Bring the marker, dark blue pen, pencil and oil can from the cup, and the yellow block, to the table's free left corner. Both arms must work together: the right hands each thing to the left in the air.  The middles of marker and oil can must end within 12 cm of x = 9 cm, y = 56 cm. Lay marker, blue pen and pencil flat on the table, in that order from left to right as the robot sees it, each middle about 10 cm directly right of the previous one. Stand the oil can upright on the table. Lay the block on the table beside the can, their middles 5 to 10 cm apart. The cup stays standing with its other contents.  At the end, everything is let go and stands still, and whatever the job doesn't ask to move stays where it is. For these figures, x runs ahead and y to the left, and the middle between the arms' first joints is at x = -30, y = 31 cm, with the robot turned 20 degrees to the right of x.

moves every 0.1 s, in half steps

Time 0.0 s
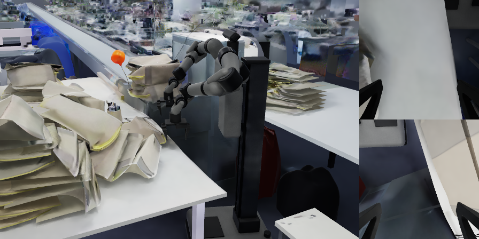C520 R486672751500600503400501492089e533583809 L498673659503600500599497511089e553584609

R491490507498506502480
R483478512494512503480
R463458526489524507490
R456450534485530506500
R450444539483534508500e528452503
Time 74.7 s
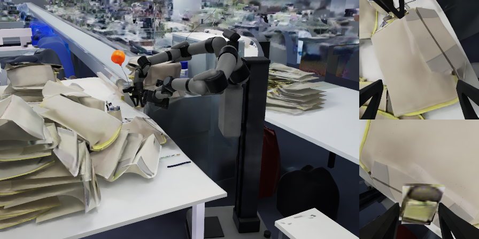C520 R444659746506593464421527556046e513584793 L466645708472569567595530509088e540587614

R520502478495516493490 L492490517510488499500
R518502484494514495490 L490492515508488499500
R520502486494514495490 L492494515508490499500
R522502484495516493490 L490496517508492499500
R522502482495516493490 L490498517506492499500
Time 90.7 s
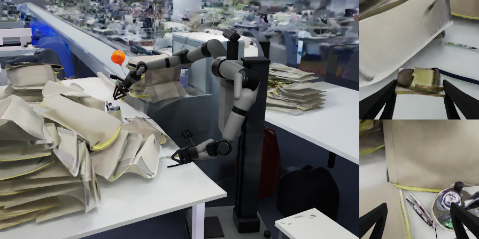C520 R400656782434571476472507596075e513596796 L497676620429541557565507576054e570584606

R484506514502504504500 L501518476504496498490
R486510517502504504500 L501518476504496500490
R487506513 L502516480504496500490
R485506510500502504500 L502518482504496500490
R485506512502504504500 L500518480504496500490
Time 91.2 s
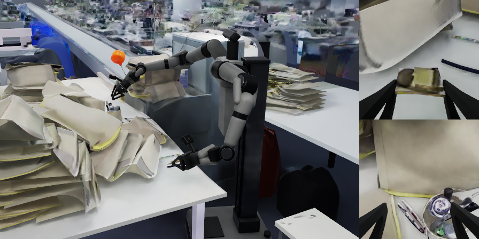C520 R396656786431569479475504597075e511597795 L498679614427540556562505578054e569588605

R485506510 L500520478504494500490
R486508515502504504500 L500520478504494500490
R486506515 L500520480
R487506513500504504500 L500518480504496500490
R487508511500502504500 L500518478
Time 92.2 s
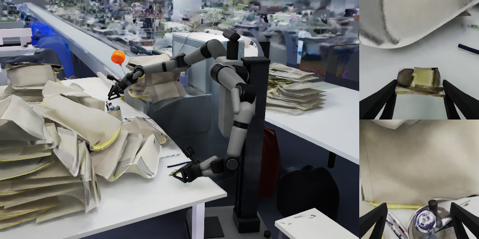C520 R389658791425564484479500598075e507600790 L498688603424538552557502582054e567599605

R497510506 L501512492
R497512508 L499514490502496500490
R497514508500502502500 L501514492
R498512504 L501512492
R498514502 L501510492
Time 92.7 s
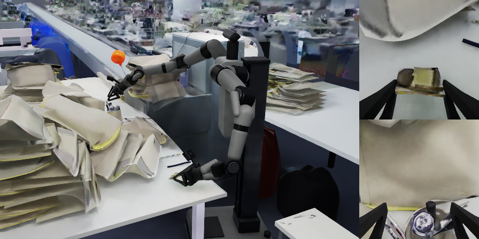C520 R388660793424563485480500598075e507601789 L499691601423538551556501583054e567602605

R500510504 L499508494
R500510502 L498510498
R502512500 L500510498
R502516500 L500510498
R504516502 L500510498
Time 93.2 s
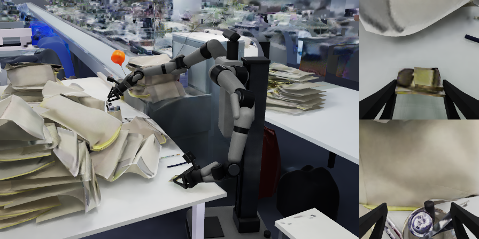C520 R388661793424563485481500598075e506602788 L499693600423538551556501583054e566605605

R504514500 L500510498
R504514502 L500510498
R504514502 L500510498
R502512502 L500510498
R502512502 L500510498
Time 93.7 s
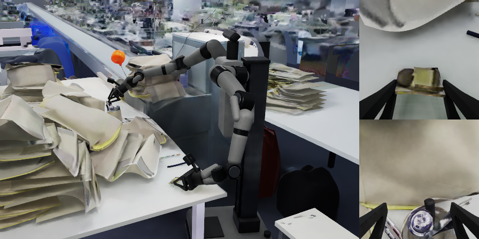C520 R388663793424563485481500598075e506603788 L499695599423538552556501583054e566607606

R504514500 L500510498
R504512500 L498506500
R504508502
R502504502
R502504502
hold
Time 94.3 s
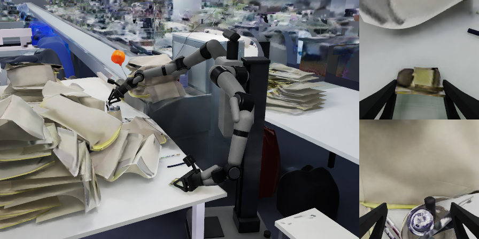C520 R389665793424563485481500598075e506604788 L499696599423538552556501583054e566608606

R502510500500500502482 L500500500502498500523
R502518500500500502482 L500500500502500500523
R506530505502502500490 L504494498500500500521
R506532505 L509490495
R506528505 L509490493
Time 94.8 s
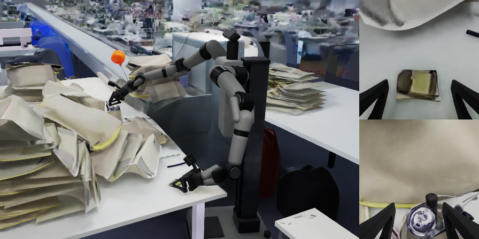C520 R389669793423562485480500598056e506606787 L500695599423537552556501583075e566607606

R504522504 L511484491
R502516504 L511476493
R502514502 L513472493
R504516502 L513470491
R504514504 L509470495
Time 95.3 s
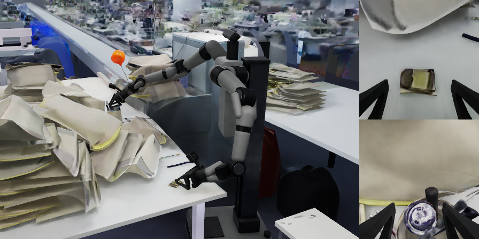C520 R390673794423562486481499598056e506608787 L503690597423538551555501583075e568602605

R504510502 L504472496
R502508500 L502474498
R502508502 L502474498
R502508500 L502476498
R502506500 L502480498
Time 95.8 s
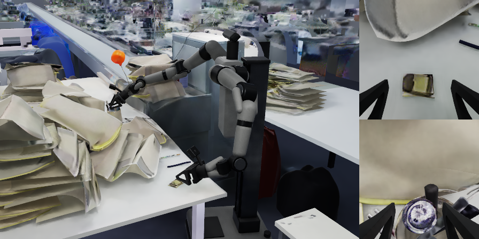C520 R390674794423562486481499598056e506609787 L503685596423538551555501583075e568597605

R502508500 L502482498
R502506502 L504484500
R500506500 L502484500
R502506502 L502486500
R502506500 L502488500
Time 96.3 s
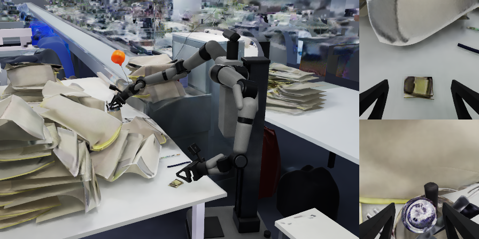C520 R390675794423562486481499598056e506609786 L504682596423538551556501583075e569594605

R502504500 L502488500
R502504500 L502486500
R502504500 L502486500
R502506500 L502488500
R500504500 L500488500
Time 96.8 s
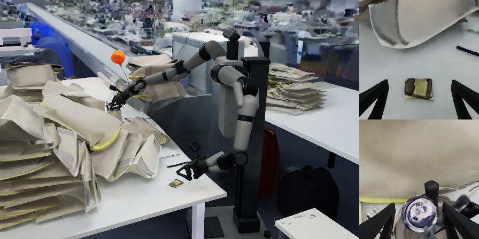C520 R390675794423562486481499598056e506609786 L504679596423538551556501583075e569592605

L500488500
R502504500 L502488500
R502504500 L502488500
R502504500 L502490500
R502504500 L502494500
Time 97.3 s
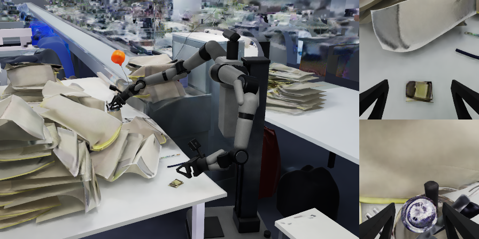C520 R390675794423562486481499598056e506609786 L504677596423537551556502583075e569590605

R502504500
R502504500
R502504500
R502504502
R502504502
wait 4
R500500500500500500494
R500500500500500500494
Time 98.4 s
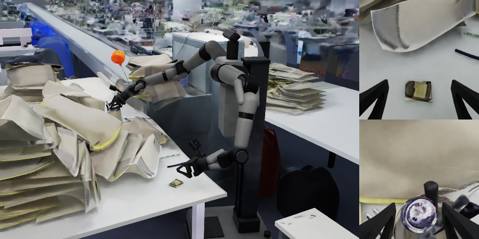C520 R390675794422562486481499598052e506609786 L504676596423537551556501583075e570589605

R500500500500500500488
R500500500500500500488
R500500500500500500488
R500500498500500500488
R500502498500500500488
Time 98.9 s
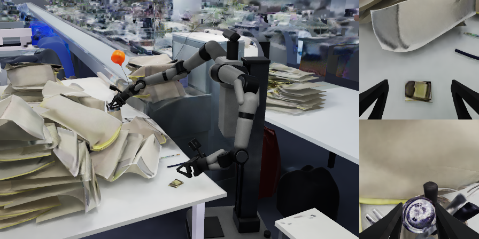C520 R390675794422561486481499598037e506609786 L504676596423537551556501583075e570589605

R500502500500500500494
R500502500500500500494
R500492500500500500494 L495496512500502500500
R500484502500500500504 L492494521500506500500
R500488500 L492494517
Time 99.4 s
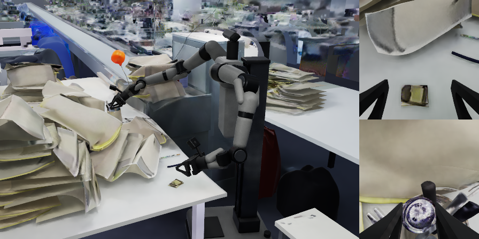C520 R391675794423562485481500598037e507609787 L503676599424537553558500582075e570588605

R497478506 L492494515
R497468506 L490494521500504500500
R495460508 L487492527500506500500
R493454511 L487492525498506502500
R489452509 L488492523498506502500
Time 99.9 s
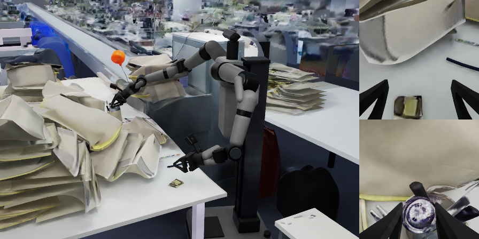C520 R392673794424563485481500598037e508608789 L501674604426537556560500580075e570587605

R489450507 L492494519
R491448505 L492494519500504500500
R491446507 L492494521500506500500
R491444509 L492494521
R491446507 L489494523498506502500
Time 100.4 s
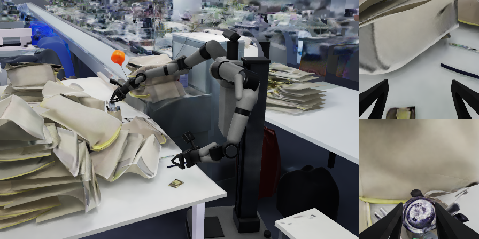C520 R391665795424563485481500598037e509604792 L499673610429537560564500577075e570585606

R491446505 L490494521
R491456505 L493496513
R493456505 L493496513500504500500
R494456503 L495498512
R494448503 L492494519498506502500
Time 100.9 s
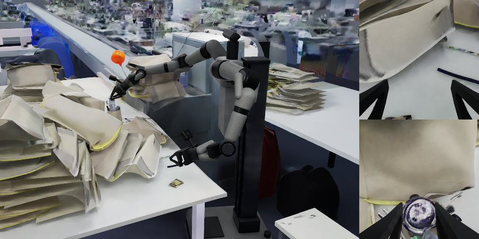C520 R392659795424563485481500598037e510601793 L497671614430537562566500575075e570584606

R492442503 L492492521500506502500
R494444503 L490494517
R494446503 L490494519498504502500
R494448503 L492496519
R494458503 L495498510
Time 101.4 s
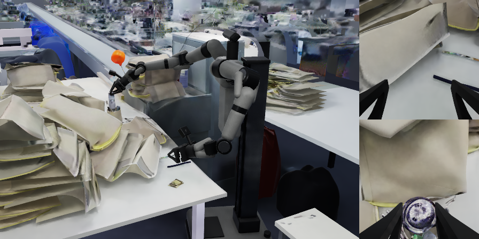C520 R391651795424563485481500598037e511597795 L495670618432536564569501573075e570583606

R496458496502498504500 L495496513500504500500
R503458492502496502500 L492496517
R503452490 L489492525500506502500
R503448492502498504500 L489492525500506502500
R503450490502496504500 L488494521498506502500
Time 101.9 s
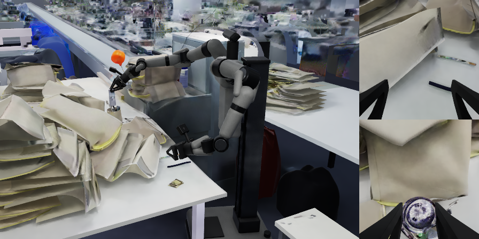C520 R393646792424563483478500597037e513594797 L494669623435536566571500570075e570582606

R503456492 L488494521
R507464489500496504500 L488494523498504502500
R512470483502494504500 L487492527500506502500
R514476483502494504500 L485490529500508502500
R514476485502496504500 L485492529500508502500
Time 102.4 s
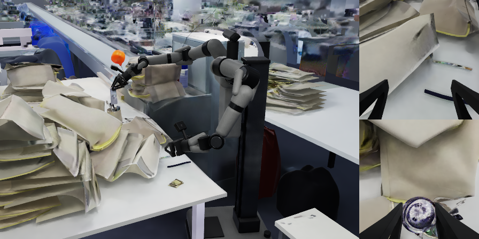C520 R397642787425563478472500596037e516592800 L492667629438537569574500567075e570581606

R512476485500496504500 L485490529500506502500
R514482483500494504500 L485492529500506502500
R514482483502494504500 L485490529498506502500
R516486484502494504500 L483492528498506502500
R514484483502494504500 L483488528500506504500
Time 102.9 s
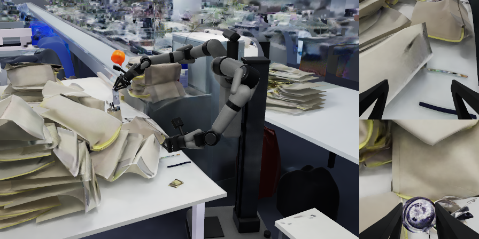C520 R401642782426562474467500594037e519590803 L489665635442537572578500563075e570581606

R514484485500494504500 L483490526500506504500
R514482485500494504500 L485492527498506502500
R514482483500494504500 L483490528498506502500
R514484481500494504500 L483488528500506504500
R514484481500494504500 L483490528500506504500
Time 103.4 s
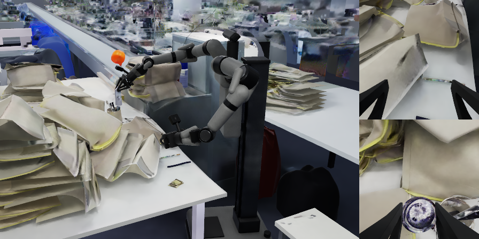C520 R406641777428562469461501592037e522588805 L487664642445536575581500559075e569581606

R514486483502494504500 L485492527500506502500
R514484483502494504500 L485490529498506502500
R514484481500494504500 L483490528498506504500
R514482481500494504500 L483488528500506504500
R514484481500494504500 L483490528500506504500
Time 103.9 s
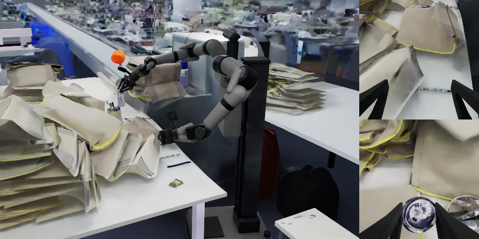C520 R410641772430562465456500590037e525587806 L484662648448536578583500555075e568582606

R514484483500494504500 L485490529500508504500
R514482481500494504500 L485490529500508502500
R514484481500494504500 L485490529498506502500
R514484479500492504500 L487490531498508502500
R514482479499492506500 L485488531500508504500
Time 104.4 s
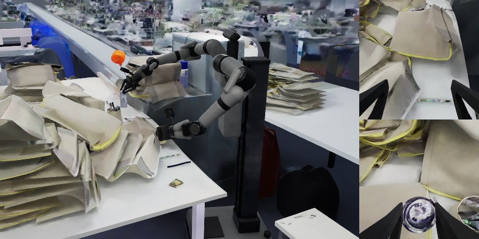C520 R415642767432561461450500587037e527585808 L481660655453536580586500551075e567583606

R514482481500494504500 L485490527500506504500
R514484479500492504500 L487490529500506502500
R514484479500492504500 L485490531500506502500
R516484478500492504500 L483488530500508504500
R516484478500492504500 L485490531500508504500
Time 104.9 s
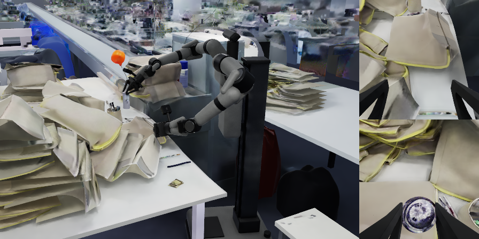C520 R420642762434561456445501584037e529584809 L478658662456535583588500547075e565584606

R514482479500492504500 L487492529498508502500
R512482479500492504500 L489490531498508502500
R514482477500492504500 L487488531500508504500
R515480475499492506500 L487488531500508504500
R514478477499492506500 L487490531500508502500
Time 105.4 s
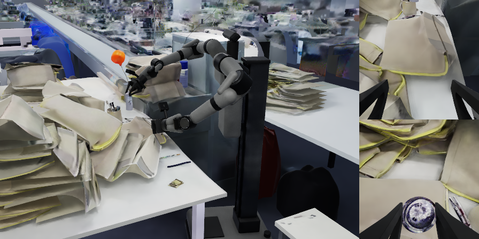C520 R425642756437561452441502580037e531583809 L476656668461536585591500542075e562586606

R512480479501492506500 L487490531500508502500
R512480479501492506500 L487490531500508504500
R512480477500492504500 L487490531500508504500
R514480477500492504500 L487488531500508502500
R514480477500490504500 L487488531500508502500
